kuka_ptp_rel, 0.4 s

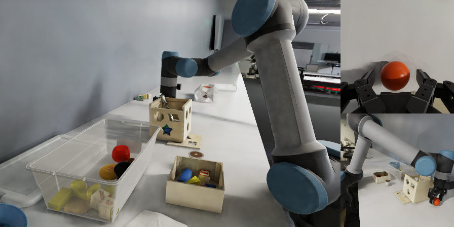R joints -224 -62 89 -116 -90 46, 556 -355 34, -1 0 -100, -100 0 1, 72. Camera 302 620 361, 23 -93 -29, -96 -26 7

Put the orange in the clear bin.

GRIP(32.3)
